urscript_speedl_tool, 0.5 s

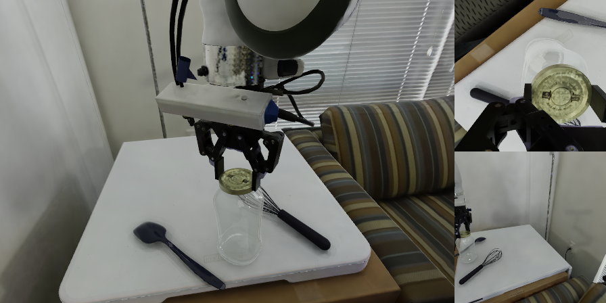R 10 259 355, 0 100 -1, -88 0 47, 65. Camera 433, -1 50 87, 100 3 0

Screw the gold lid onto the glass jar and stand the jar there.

speedl(in_tool([0.001, 0.000, -0.001, 0.00, 0.00, 0.00]), a=5)
rq_move(185)
